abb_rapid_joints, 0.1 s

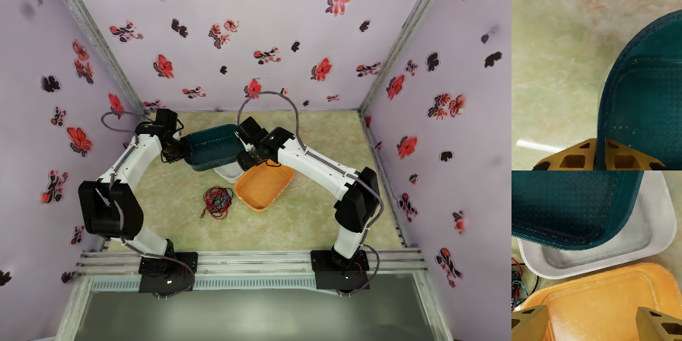R joints 48 105 97 -54 10 10, 330 6 188, 44 22 -87, 55 -83 7, 60. L joints -6 93 77 -51 3 -26, 377 265 144, 37 -8 -93, 31 -93 21, 3. Camera -113 0 851, 50 -1 -86, -1 -100 0
T_ROB_R: MoveAbsJ [47.6,105.0,97.3,-53.9,9.8,10.0], vmax, fine, tool0;
T_ROB_R: g_MoveTo 59.5;
T_ROB_L: MoveAbsJ [-6.2,93.4,76.7,-50.6,2.9,-25.6], vmax, fine, tool0;
T_ROB_L: g_MoveTo 2.9;

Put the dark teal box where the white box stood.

T_ROB_R: MoveAbsJ [42.3,100.5,93.9,-56.9,1.0,12.3], vmax, fine, tool0;
T_ROB_R: g_MoveTo 60.5;
T_ROB_L: MoveAbsJ [-13.0,89.0,71.9,-48.7,-0.9,-33.6], vmax, fine, tool0;
T_ROB_L: g_MoveTo 0.0;
